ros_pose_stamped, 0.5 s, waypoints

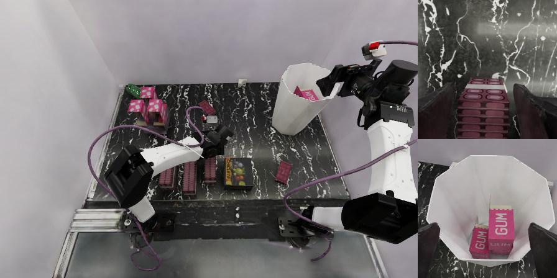R 422 -346 381, 95 24 -21, 25 -97 -2, 91. L 303 73 91, 64 6 -76, 7 -100 -2, 64. Camera -103 45 850, 51 4 -86, 3 -100 -2
right_pose: {position: {x: 0.4223, y: -0.3459, z: 0.3811}, orientation: {x: -0.773, y: -0.092, z: -0.622, w: 0.084}}
right_gripper: {position: 0.0914}
left_pose: {position: {x: 0.3027, y: 0.0728, z: 0.0912}, orientation: {x: -0.939, y: -0.027, z: -0.342, w: 0.023}}
left_gripper: {position: 0.0636}

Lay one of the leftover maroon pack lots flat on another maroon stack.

right_pose: {position: {x: 0.3816, y: -0.3273, z: 0.3211}, orientation: {x: -0.836, y: -0.031, z: -0.546, w: 0.029}}
right_gripper: {position: 0.0926}
left_pose: {position: {x: 0.2913, y: 0.1124, z: 0.1412}, orientation: {x: -0.943, y: -0.062, z: -0.324, w: 0.032}}
left_gripper: {position: 0.0924}
